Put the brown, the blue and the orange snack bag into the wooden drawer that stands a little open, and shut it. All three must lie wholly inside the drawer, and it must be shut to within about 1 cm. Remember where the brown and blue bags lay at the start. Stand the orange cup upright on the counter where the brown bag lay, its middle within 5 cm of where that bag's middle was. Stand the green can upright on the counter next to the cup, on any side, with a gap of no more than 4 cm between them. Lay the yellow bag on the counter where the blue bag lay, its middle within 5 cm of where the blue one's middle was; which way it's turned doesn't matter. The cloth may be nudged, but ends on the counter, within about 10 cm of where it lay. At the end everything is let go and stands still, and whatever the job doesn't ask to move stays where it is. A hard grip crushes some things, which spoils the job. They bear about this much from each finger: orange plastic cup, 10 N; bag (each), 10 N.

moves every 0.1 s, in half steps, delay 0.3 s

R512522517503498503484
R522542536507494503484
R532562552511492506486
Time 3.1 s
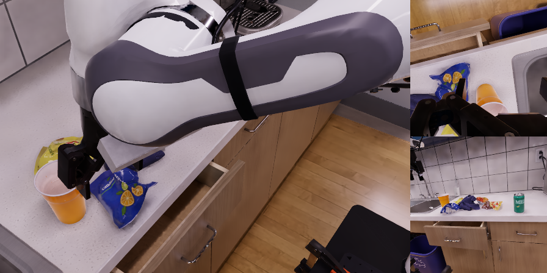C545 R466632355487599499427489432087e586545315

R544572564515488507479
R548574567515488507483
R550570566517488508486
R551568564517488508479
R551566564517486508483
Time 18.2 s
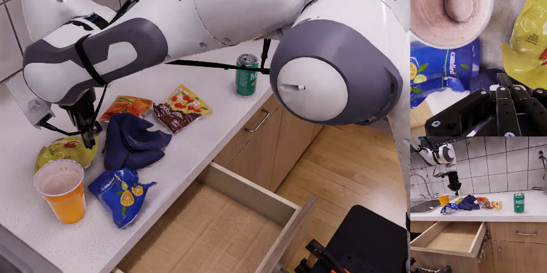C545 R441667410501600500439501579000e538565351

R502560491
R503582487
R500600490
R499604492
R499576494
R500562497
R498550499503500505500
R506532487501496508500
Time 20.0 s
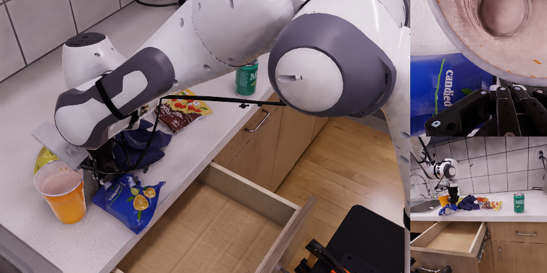C545 R445690400493599487423503563000e539567355

R522488466491482511500
R522488466495482509500
R522486466497482507500
R525486466496484505500
R523486472496488505500
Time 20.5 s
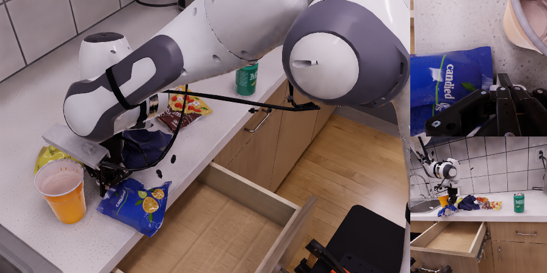C545 R447690395489597478415502553000e543565357

R520486478496492505500
R517486483496496505500
R517486485
R515486484
R515486484
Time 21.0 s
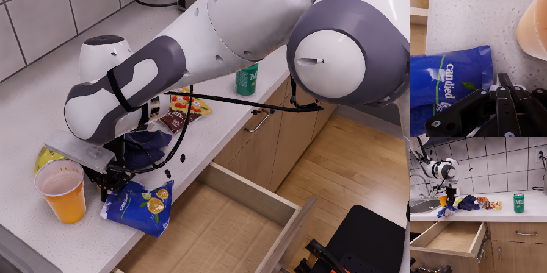C545 R449690392490597477411501546000e544564356

R513486487
R509490492
R505494497
hold
R497504500
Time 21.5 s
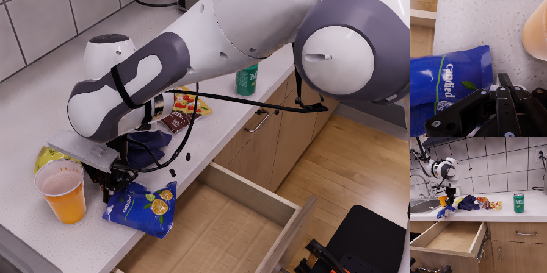C545 R450689391488596475411501545000e545563355

R495504503
R495504503
R493504505
R493504505
R493504505
R495504503
R495504503
R496504502
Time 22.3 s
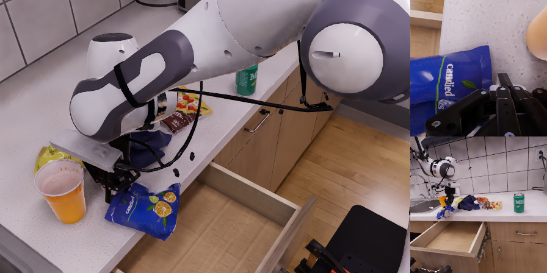C545 R451688390488596475411501545000e546562355

R496504502
R496504502
R496502502
R496502502
R496500502
hold
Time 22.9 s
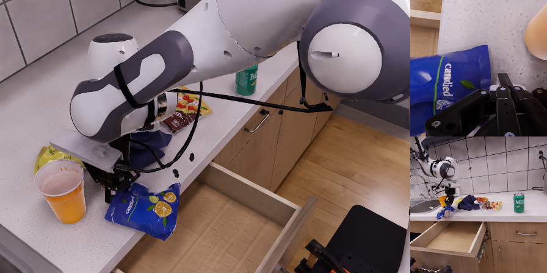C545 R451688390488596475411500545000e546562355

hold
hold
hold
hold
hold
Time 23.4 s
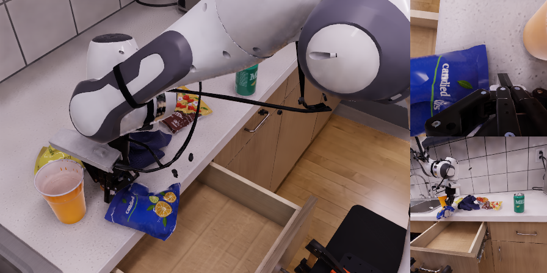C545 R450688391488596475411500545000e546562355

R497470507502500504500
R489440517504498508500
R500402516507498516500
R518374509509498520500
R547382497513498528514
R572402484515496533514
R599434470519496536528
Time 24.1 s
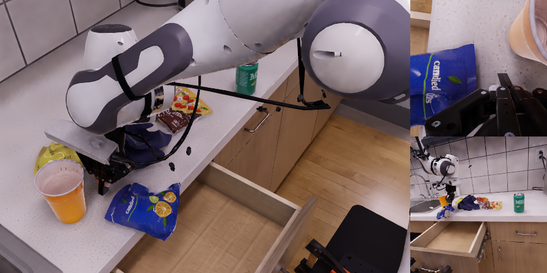C545 R447682393483596477411495545000e548561353

R617458464523496539518
R631470459524498540533
R636474459527498540525
R613480468523500526516
R612478470523500526524
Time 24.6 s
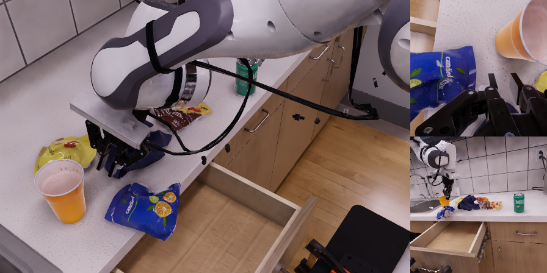C545 R453666392460590482414470542026e561551341

R609474470525500530516
R587480478520500524515
R591484476520498526522
R590484475520498532516
R588490474524496540524
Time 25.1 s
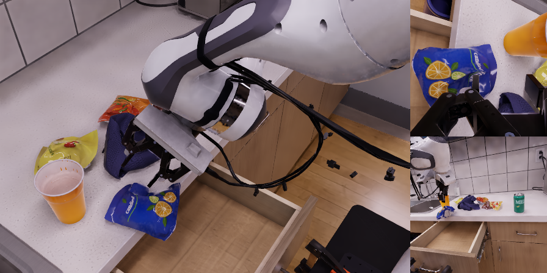C545 R469664387441580491423448537061e573545326

R589496472523496544518
R581502473523496547510
R571506475524496550500
R562514483524496550500
R557520490525496551500
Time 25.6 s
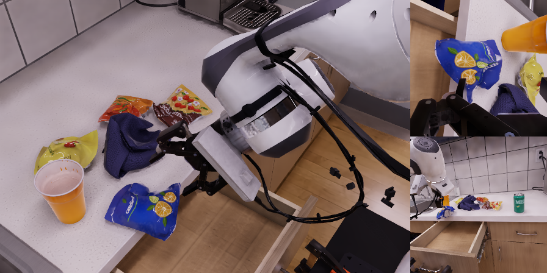C545 R482664384425566499437428529087e582545318

R551528495527498550500
R547538499525498549500
R538548500522498546500
R533554504520500545500
R525566505515500538500
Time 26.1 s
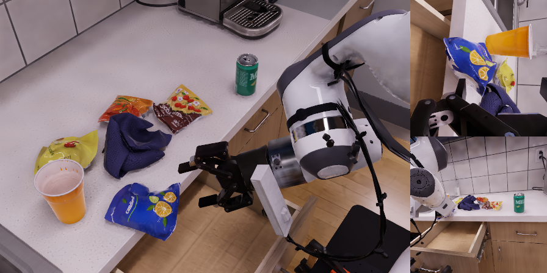C545 R491666381407538504463408515087e584545322

R517574501511498527500
R510574500508496519500
R506564499506494515500
R504544498504494511500
R497530497501494508500
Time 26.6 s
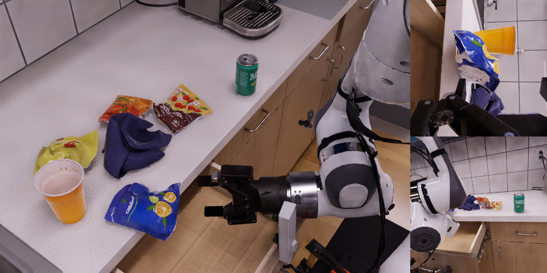C545 R496674381401512508488401504087e573550348

R493516497501496506500
R488508496501496506500
R485504493501496506500
R482504491501496506500
R479504488
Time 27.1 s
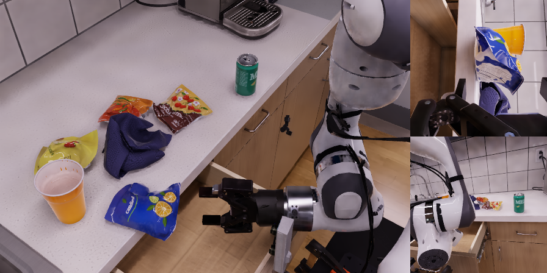C545 R495682382400506507494400501087e565559364

R483504489
R488502490
R492500491
R495498491
R495496491
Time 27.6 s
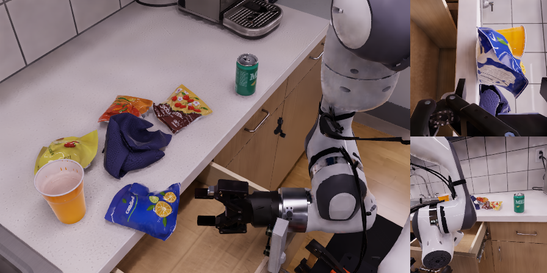C545 R493683382400504506496400500087e563561366

R496498492
R498498493
R499498494
R501498496
hold
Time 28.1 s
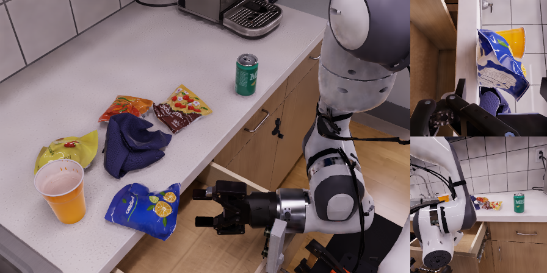C545 R492683382400504506496400500087e563561367

hold
hold
hold
hold
hold
hold
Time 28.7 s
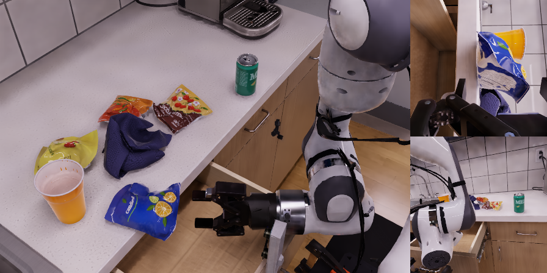C545 R492683381400504505496400501087e562562367

R480498502
R459496503
R442496502
R433498503
R449500503
R454504506
R461508510
R463510511497498495500
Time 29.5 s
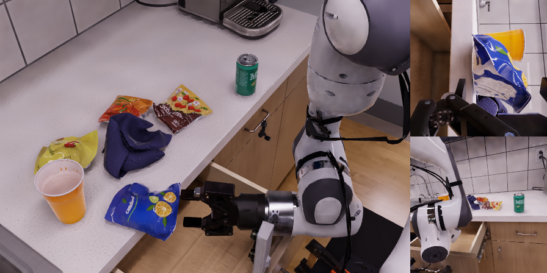C545 R485682381400502507498400500087e560562365

R471510507497498495500
R474510507495496496500
R474510507495496496500
R474512510495498496500
R472514509494498495500
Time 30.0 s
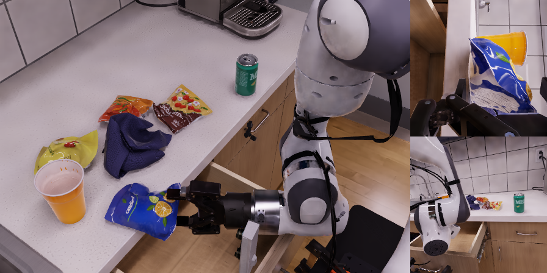C545 R479681381400502507498400498087e558562364

R471514507494498495500
R472514506494498495500
R479514506495498496500
R485514506495498496500
R489516507494498495500
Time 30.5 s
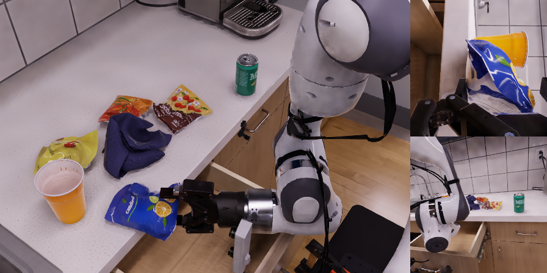C545 R476681381400502506498400498087e557562363

R492516507494498495500
R492516507494498495500
R492516507495498496500
R491512505
R493510502
R496506499
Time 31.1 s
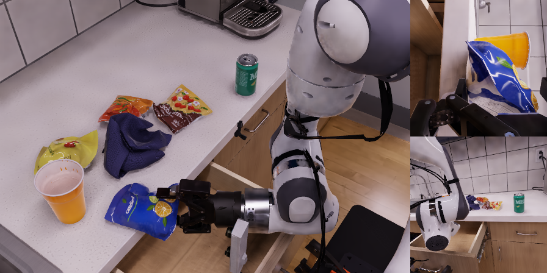C545 R474681382400502506497400499087e556562363

hold
hold
hold
hold
hold
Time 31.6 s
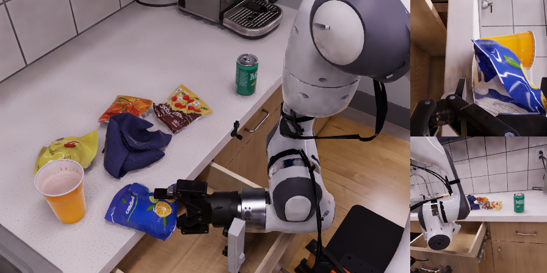C545 R473683382400504505496400501087e555563364

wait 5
R503492500
R503488500
R503488500
R503488500
R503488500500500500480
R503488500500500500480
R503490500500500500483
R504494498498500499492
R503496497
R503498497
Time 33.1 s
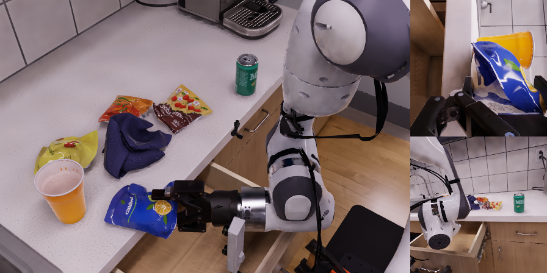C545 R473682382400503505497400500071e556562364

hold
hold
hold
hold
hold
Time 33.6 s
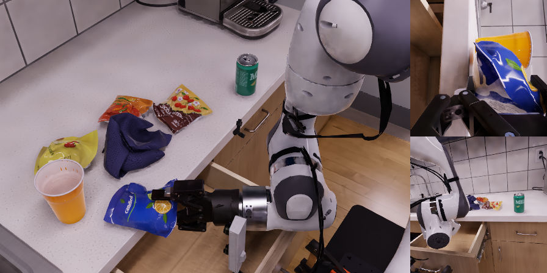C545 R474681382400504505496400501067e557561362

R499490502
R499480502
R501462498
R507444495
R507452495
R507464495
R504480495
R504492495
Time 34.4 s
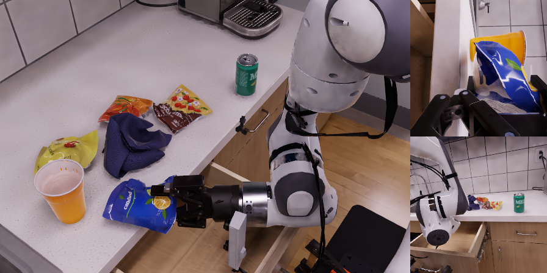C545 R474677382400504505496400501067e558559359

R501498496
hold
hold
hold
hold
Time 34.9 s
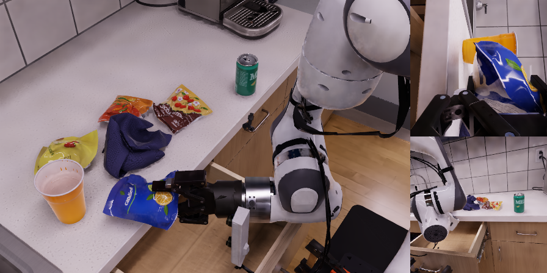C545 R475674381400504505496400501067e561555355

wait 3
R524500486504494495500
R550502471505488491500
R561500462506484489500
R580498459507482488500
R589496456507480485500
R583496461506482487500
R576502466507480485500
R571510470505476484500
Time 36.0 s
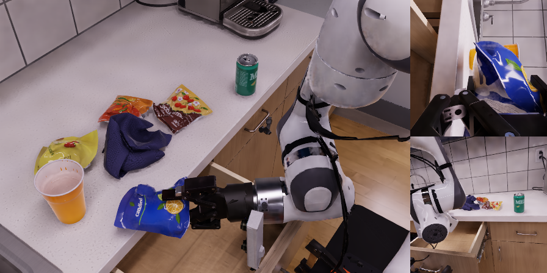C545 R481675376400510498490400499067e565553352

R559518478506470479500
R550522486507464475500
R538528497510460472500
R529530505511458470500
R524536512510458469500
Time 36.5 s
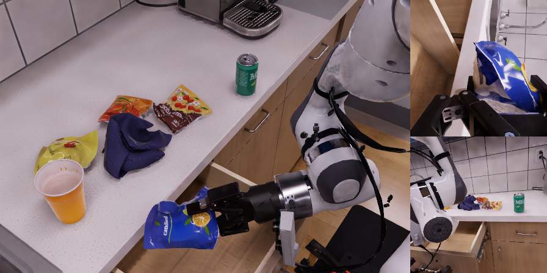C545 R494678370404521485480402492067e571550347

R521542512510456469500
R515548510508456468500
R514552509508454468500
R511554506506454467500
R509558505506454467500
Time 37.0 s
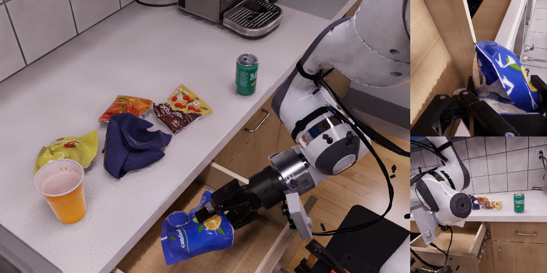C545 R499683371415540465465409479067e572549345

R501574508503466477500
R493588512500478484500
R477600502496488492500
R468604492495490493500
R465592489496492499500
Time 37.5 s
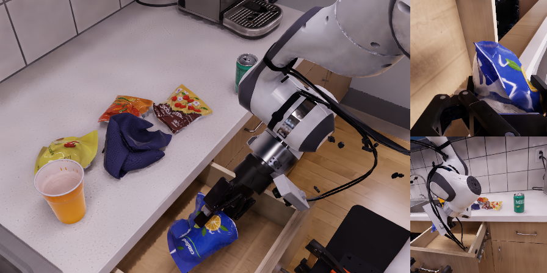C545 R500689373433557452457418464067e569550348

R462582487497492500500
R466570488497494500500
R470562489
R476554491
R483548492
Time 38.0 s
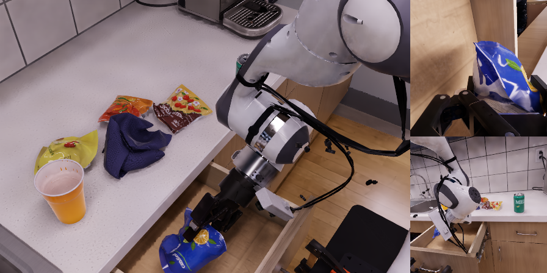C545 R494701372437558449455419464067e560556357

R489544491
R492542491
R493542489
R492542488
R492542488
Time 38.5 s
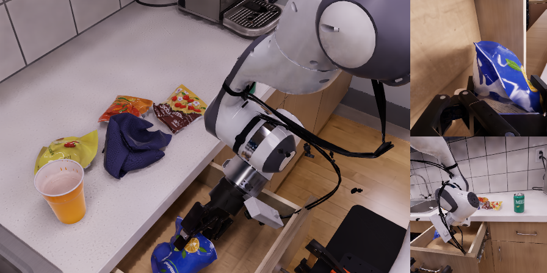C545 R490706370437558448454419464067e555560360

R495538491
R498532493
R501528496
R503526497
R504526495
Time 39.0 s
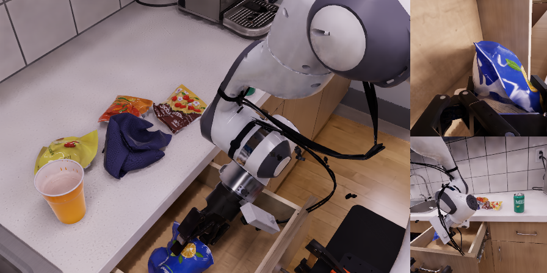C545 R488709369437558448454419464067e553562362

R504526495
R504524495
R501518498
R500508500
hold
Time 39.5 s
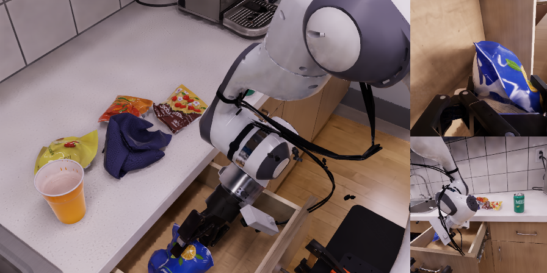C545 R488710369438558448455419463067e552563363

R499494502
R500492500
R500492500
R501492498
R501492498
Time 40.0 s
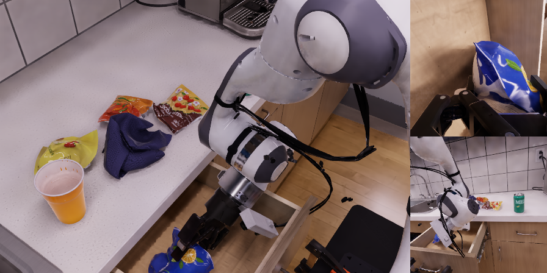C545 R488713368438558447455418463067e551565365

R501492498
R501492498
R501492498
R501498498500500500520
R503504497500500500520
R509502502500500500518
R515500507500500500508
R534488522
R551474536
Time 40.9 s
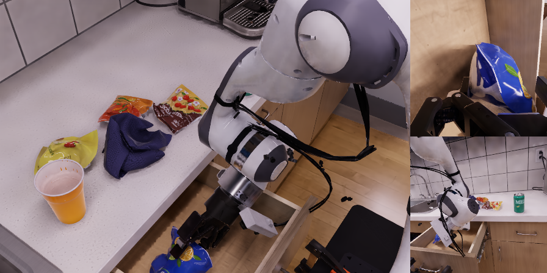C545 R488713369438558447456418463083e551565364

R563452543
R569434545
R557402538
R542376531
R524368543506498487493
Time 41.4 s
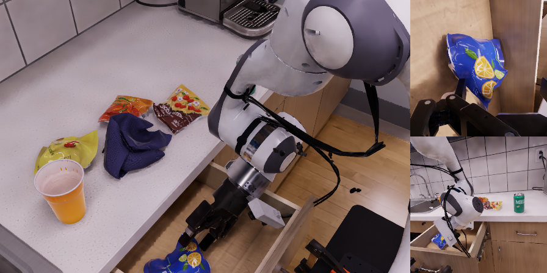C545 R493710375437558448456418462087e554563364

R512372558515498476493
R501384581524498468488
R495398599529498461494
R489424602530498463490
R488444601526498465495
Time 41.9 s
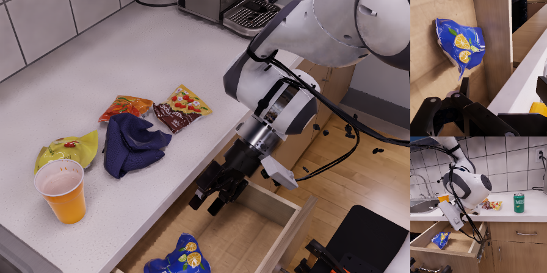C545 R498689385439561450454421460080e565554354

R488462598524500468495
R494486575517500475500
R494490577516500477500
R493492585517500475500
R489488599521500471500
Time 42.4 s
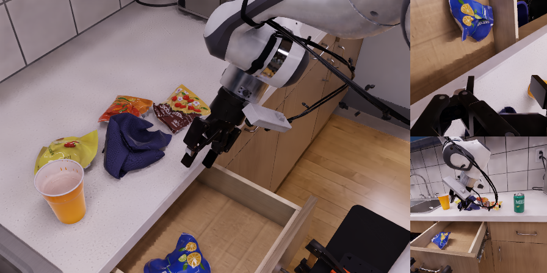C545 R495673401452578460442438448068e571549343

R487496582516500477500
R484500587517500475500
R483504594519500474500
R483502607521500471500
R482506589516500477500
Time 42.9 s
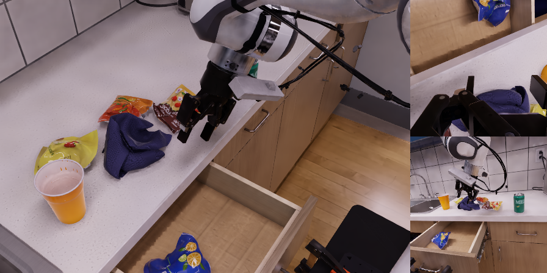C545 R494667413461586468436450442068e570549344

R481506593516500477500
R482506599517500475500
R483504610518500471500
R484506587513500477500
R481510590515500476500
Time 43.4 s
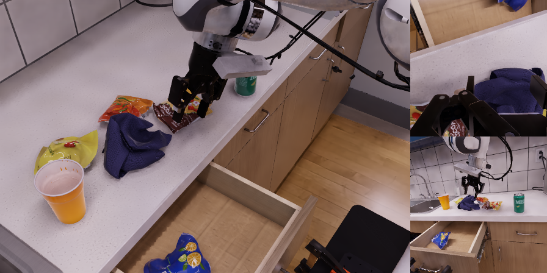C545 R492663426471593478431464437068e566551348

R482512596516500474500
R484510603517500473500
R484512587513500477500
R484516580510500478500
R488518572509500479500
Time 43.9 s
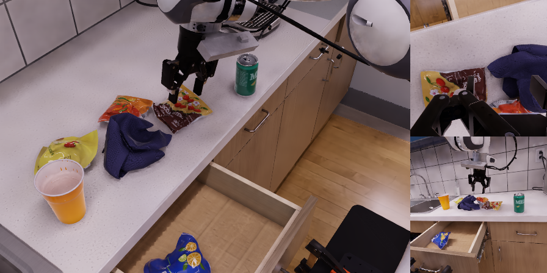C545 R489660441482598488428479434068e561555353

R489520568509500479500
R489520561509500482500
R492520555508500483500
R492520548507500485500
R494520542507500485500
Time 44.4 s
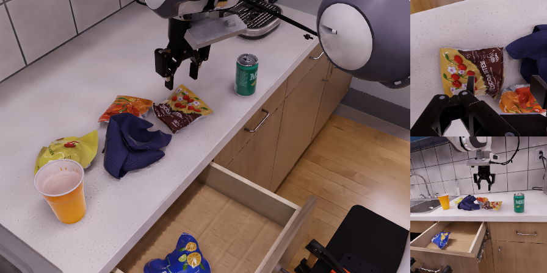C545 R487659451490599494426489433068e556559358

R496520540506500487500
R495520537506500487500
R495520537506500487500
R498520532504500488500
R498520524503500490500
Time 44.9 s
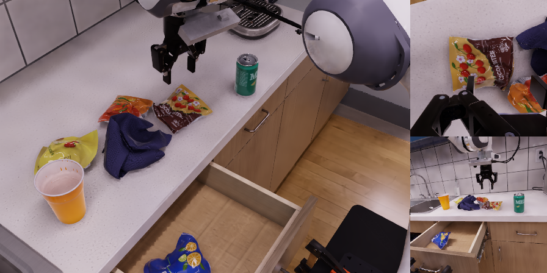C545 R486659457494600498426494433068e553562361

R499522520503500490500
R501520518503500490500
R500520516502500491500
R500520516502500491500
R500520513501500493500
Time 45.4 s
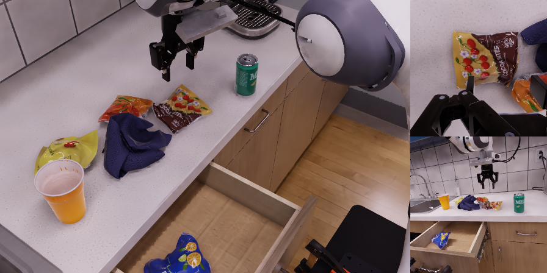C545 R485659459496600499426497432068e551563362

R500514510
R499508507
hold
R500496500
R503494497
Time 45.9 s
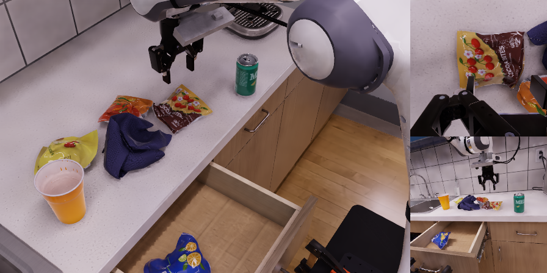C545 R485662461500600500426500432068e550565364

R501496496
R502498494
R502498494
R502498494
R502498494
